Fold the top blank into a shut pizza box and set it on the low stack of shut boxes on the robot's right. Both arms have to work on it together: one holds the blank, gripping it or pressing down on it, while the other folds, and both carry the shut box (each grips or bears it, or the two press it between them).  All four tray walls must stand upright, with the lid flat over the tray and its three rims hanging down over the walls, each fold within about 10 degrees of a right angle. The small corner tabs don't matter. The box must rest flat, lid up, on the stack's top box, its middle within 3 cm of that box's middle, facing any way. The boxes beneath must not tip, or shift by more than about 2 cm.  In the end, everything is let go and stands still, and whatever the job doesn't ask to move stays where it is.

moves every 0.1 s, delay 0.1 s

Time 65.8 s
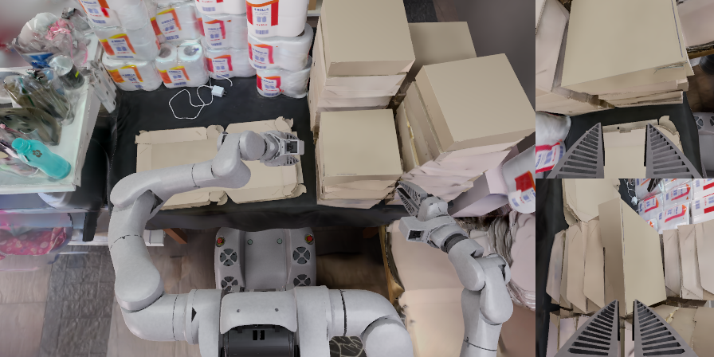C569 R598750339480558579500419559000e590730197 L522764374546582535500539408056e412708321

R528495490504501499500
R539494490505502499500
R548493490506502499500
R551492493507502499500e510497505
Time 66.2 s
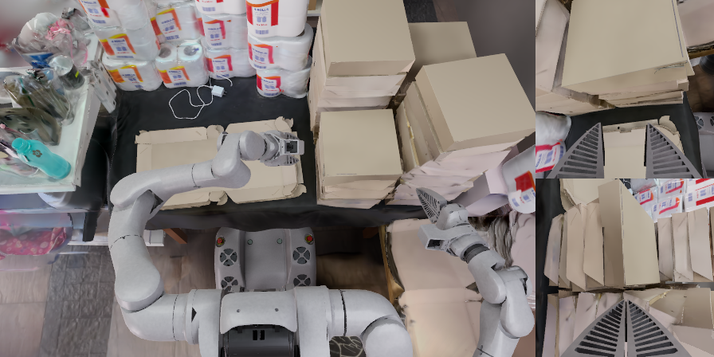C569 R614748335483552583500415553000e591730198 L522764374546582535500539408056e412708321

R551491496507502499500e515496509
R552494497506502499500
R553494499507502498500
R553493502507502498500
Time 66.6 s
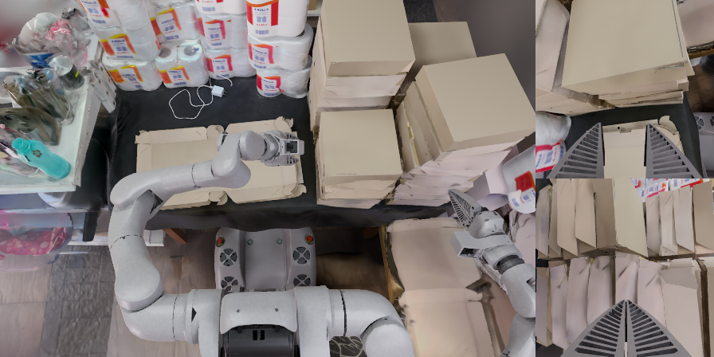C569 R635744334486543589501410544000e596730203 L522764374546582535500539408056e412708321

R553493504506502498500
R553493506506502498500
R552494508507501498500
R551494513507501498500e529491539
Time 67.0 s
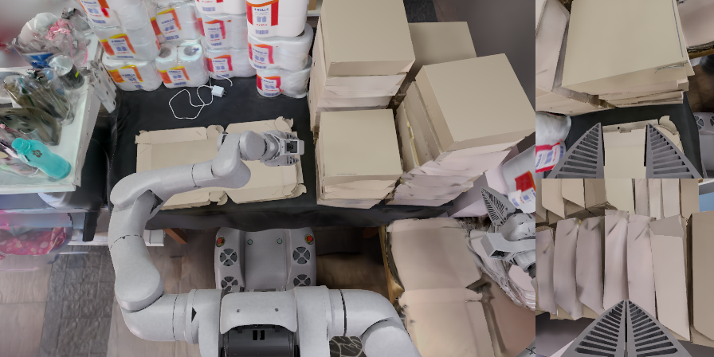C569 R658742335490535593501406535000e605730215 L522764374546582535500539408056e412708321

R550495517507501498500e531486545
R540497516505501498500
R529497517504501499500
R520497515503501499500
